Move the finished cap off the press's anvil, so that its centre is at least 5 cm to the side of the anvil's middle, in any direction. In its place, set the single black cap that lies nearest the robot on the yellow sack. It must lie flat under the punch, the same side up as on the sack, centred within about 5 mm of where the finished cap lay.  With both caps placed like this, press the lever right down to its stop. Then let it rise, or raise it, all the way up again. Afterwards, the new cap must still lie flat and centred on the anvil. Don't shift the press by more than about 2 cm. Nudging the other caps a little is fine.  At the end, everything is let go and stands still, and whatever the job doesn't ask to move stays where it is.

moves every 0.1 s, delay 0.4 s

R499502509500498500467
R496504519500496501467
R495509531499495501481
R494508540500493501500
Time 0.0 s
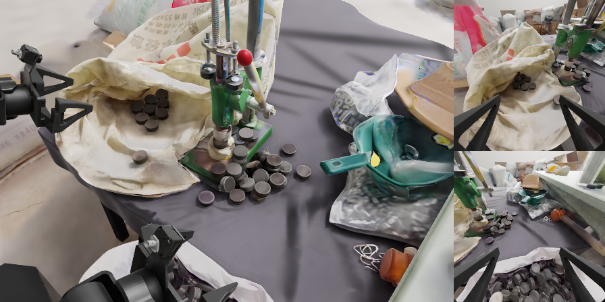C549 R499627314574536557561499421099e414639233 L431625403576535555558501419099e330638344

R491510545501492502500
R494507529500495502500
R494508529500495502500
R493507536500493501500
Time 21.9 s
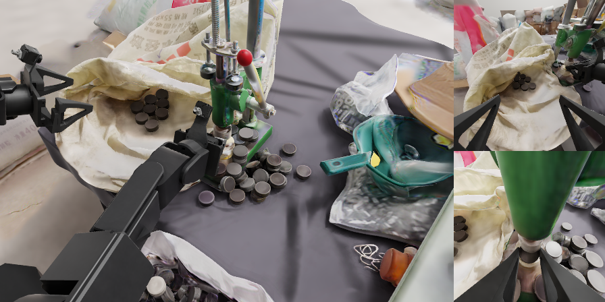C549 R501649393544545578587499451032e461613282 L431625403576535555558501419099e330638344

hold
hold
R500500501500500501532
R500500501500499501532
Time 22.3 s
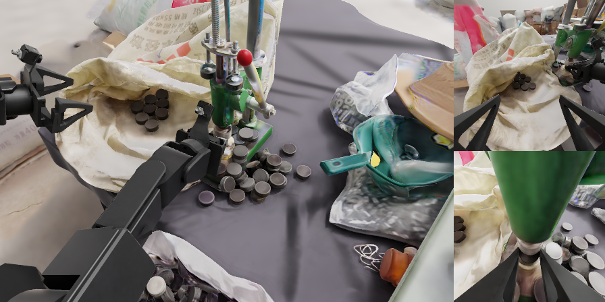C549 R501650393545545578587499451032e461612283 L431625403576535555558501419099e330638344

R501501500500500500520
R503503497
R501504497
R500503498
R500503498
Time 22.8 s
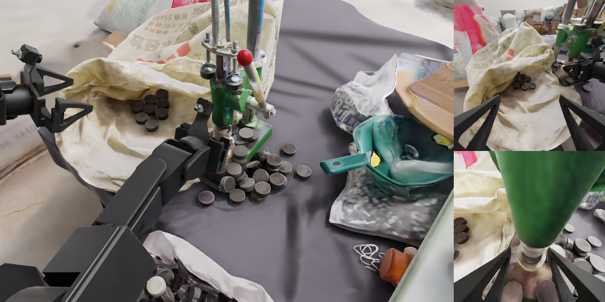C549 R501649395543544578588500452061e461612284 L431625403576535555558501419099e330638344

R500503498
R500503498
R501501499
R501501499
R501501499
hold
R501498496
R502496493
R501493490
R501493487
R495490481
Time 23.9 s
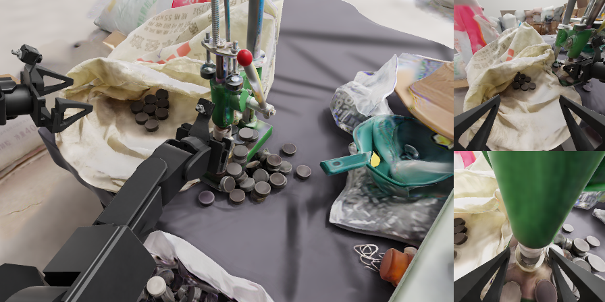C549 R501649394544545578587499451063e462612283 L431625403576535555558501419099e330638344

R491486477
R488472472502499499495
R488459470502499498495
R495442478505500497493
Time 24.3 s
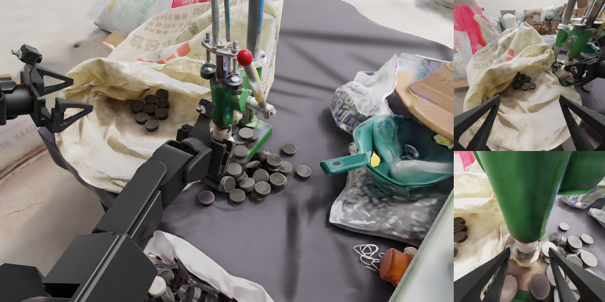C549 R501647391544546577587499451063e463613279 L431625403576535555558501419099e330638344

R501434486507501497500
R504432490507501496500
R507431489506501495500
R511428488505502495500
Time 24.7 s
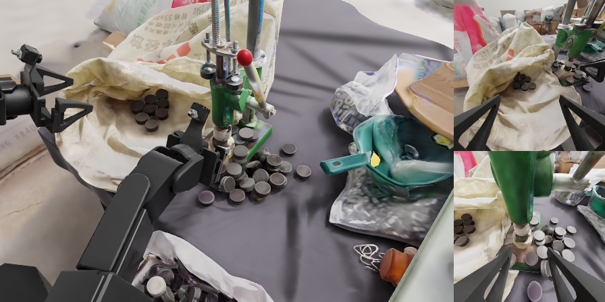C549 R499638379545548575586499449057e464616268 L431625403576535555558501419099e330638344

R510428488505502495500
R508429489506501496500e512487501
R508432487506501496500e511487502
R510440492506502496500
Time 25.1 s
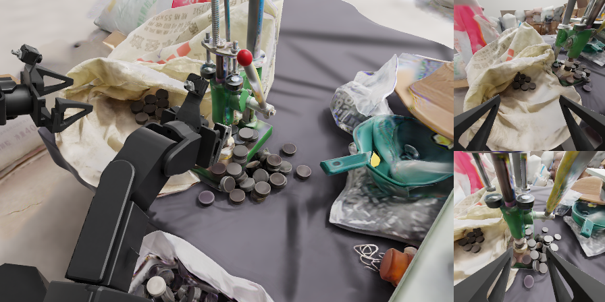C549 R500617374548544576584500446054e468613263 L431625403576535555558501419099e330638344

R511446497505502495500
R513467504503502497500
R512485509
R510499511
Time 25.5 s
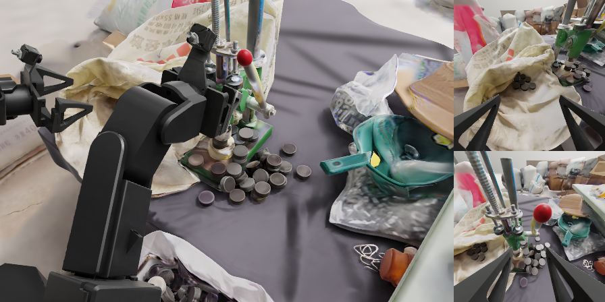C549 R504594369551539576583501444054e473608263 L431625403576535555558501419099e330638344

R508501512
R502496510
R501496508
R501497508
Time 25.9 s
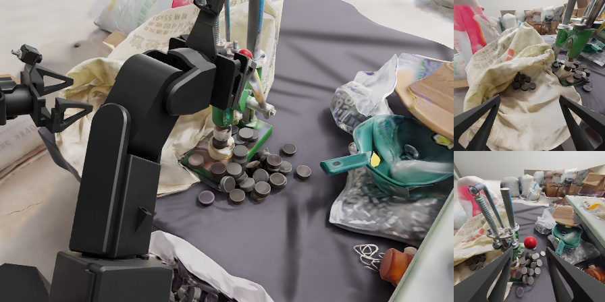C549 R510583370555535576581499442054e476603266 L431625403576535555558501419099e330638344

R502499509
R501498510
R501498510
R500498508
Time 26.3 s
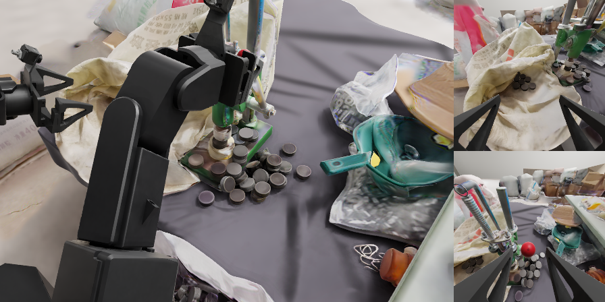C549 R512584372555535576581499441054e476602268 L431625403576535555558501419099e330638344

R498497506
R497496505
R496495504
R496495504
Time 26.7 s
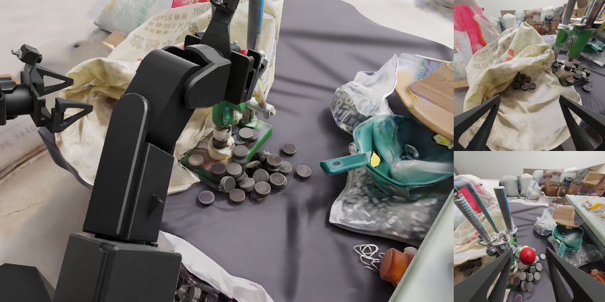C549 R514585374555535575581499441054e476602270 L431625403576535555558501419099e330638344

R497495504
R496496504
R498498502
hold
hold
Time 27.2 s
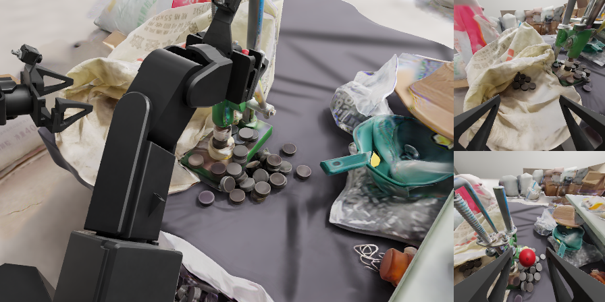C549 R514585375555535576581499441054e476601270 L431625403576535555558501419099e330638344

hold
R500500500500500500495
R500500500500500500495
R500500500500500500492
R500500500500500500492
R500500500500500500492
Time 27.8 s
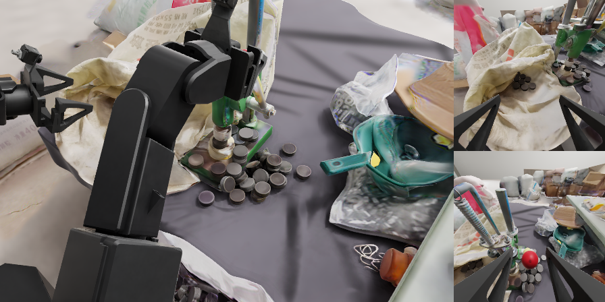C549 R513584376555535576581500442053e476601271 L431625403576535555558501419099e330638344

R500500500500500500492
R500500500500500500492
R500500500500500500492
R500500500500500500492
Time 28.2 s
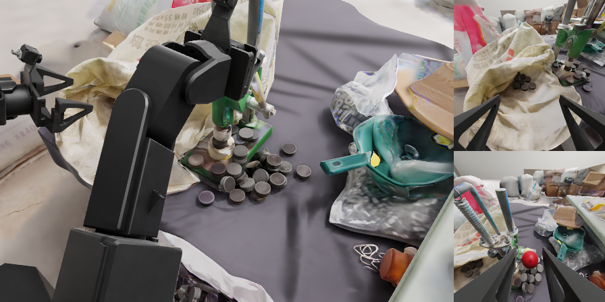C549 R513584376555535576581500442040e476601271 L431625403576535555558501419099e330638344

R500500500500500500492
R500500500500500500492
R500500500500499500492
R500500500500499500495
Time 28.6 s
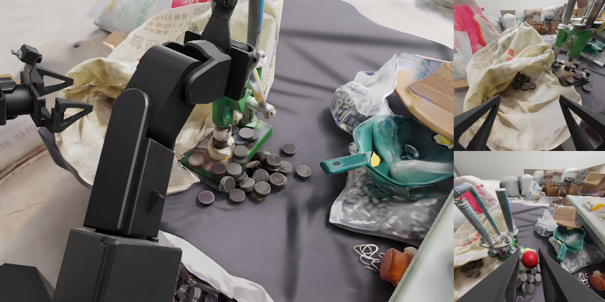C549 R513584376555535576581500442027e476601271 L431625403576535555558501419099e330638344

R500500500500500500495
R496504494500500499506
R492508489
R485516480
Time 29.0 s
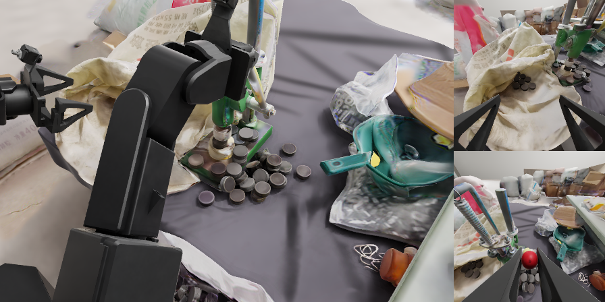C549 R513584376555535576581500442023e476601270 L431625403576535555558501419099e330638344

R481523474
R484520478
R485523480
R485527478
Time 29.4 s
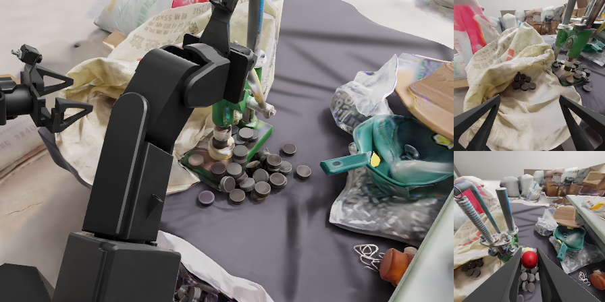C549 R512585374555535576581500442023e476602269 L431625403576535555558501419099e330638344

R486526480
R487529482
R488532482
R488532483
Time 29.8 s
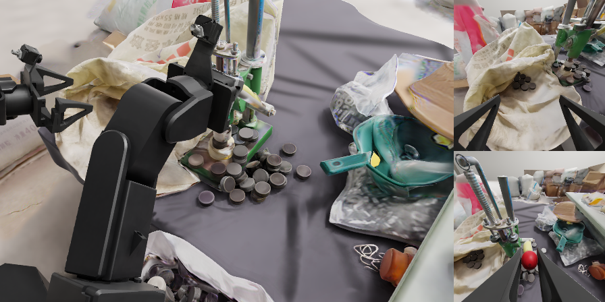C549 R507592367555533577581500442023e472609261 L431625403576535555558501419099e330638344

R490536484497500501500
R491537487
R492537487497500501500e483515483
R493542488496500502500e483514484
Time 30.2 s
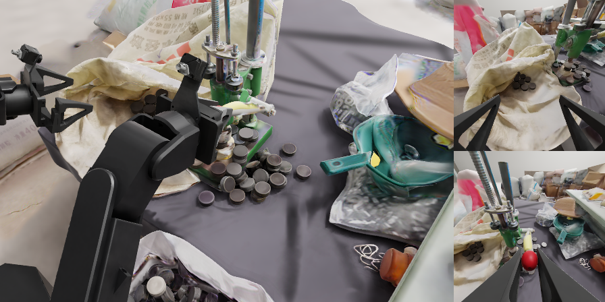C549 R503601361555533577582500442023e468614254 L431625403576535555558501419099e330638344

R495540491
R496537492497501502500
R498538494496500502500
R499534496
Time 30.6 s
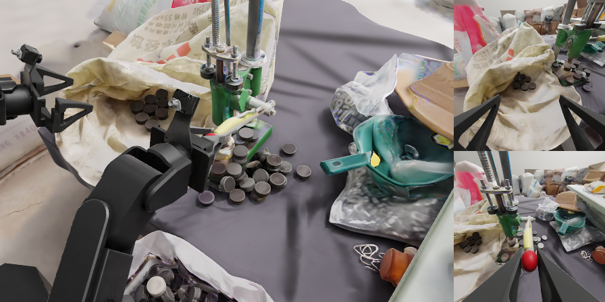C549 R500611357555532577582500442024e463619248 L431625403576535555558501419099e330638344

R500533496497501501500
R501528496497501501500
R500523497497501502500
R500519497498501502500
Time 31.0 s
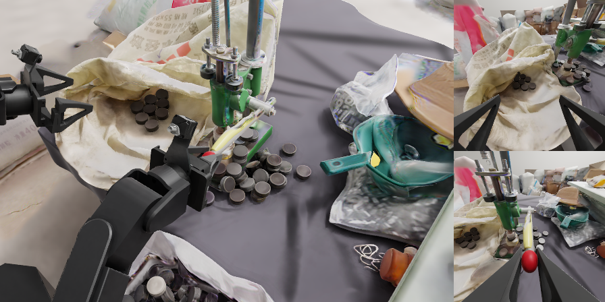C549 R499620356554532578582500443023e459622245 L431625403576535555558501419099e330638344

R500518497
R500518497
R501519497498501501500
R501519498498501501500
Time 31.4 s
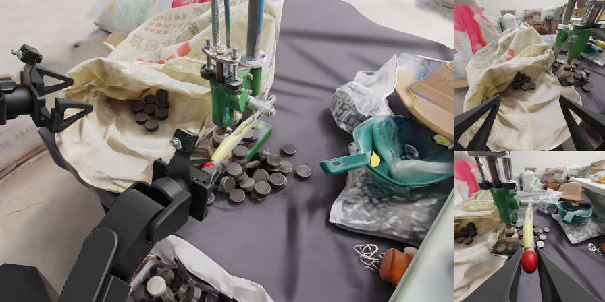C549 R499626356554532578582499443023e458623244 L431625403576535555558501419099e330638344

R501518497497502502500
R500515497498502502500
R500514497
R500514497497501502500
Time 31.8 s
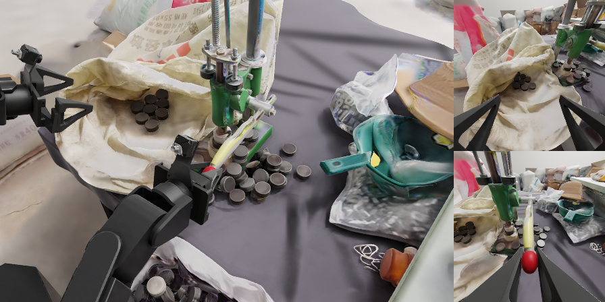C549 R499629356554532578582499443023e457623244 L431625403576535555558501419099e330638344

R500514497497501502500
R501513497498501501500
R500514497497501502500
R501514497497501502500
